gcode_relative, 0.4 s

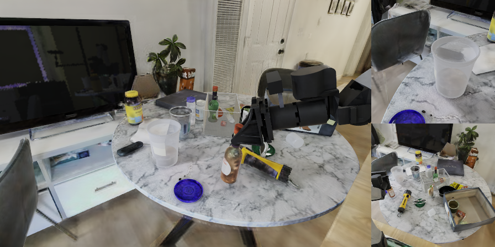R 394 245 170, 81 48 -33, 51 -86 1, 21. Camera 161 615 433, 68 -57 -46, -64 -76 0

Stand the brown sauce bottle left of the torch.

G91 G1 X-1.1 Y-0.4 Z-1.6 A-0.4 B0.2 C-0.1 S0.0
